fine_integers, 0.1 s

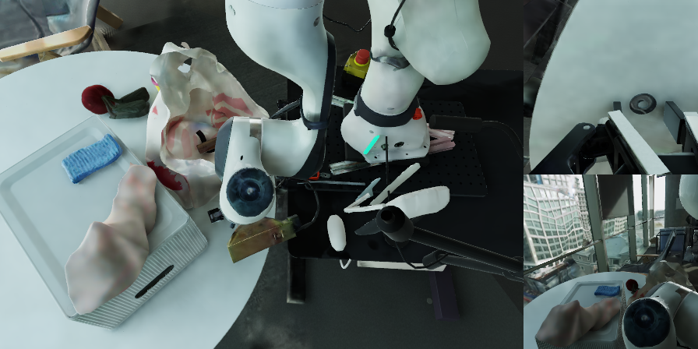R 319 224 13, 14 -28 -95, 89 45 0, 45. Camera 243 514 777, 3 -45 -89, -100 -7 0
31881,22360,1256,15036,24370,-2420,4455

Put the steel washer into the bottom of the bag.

31837,22444,1157,15045,24350,-2435,387
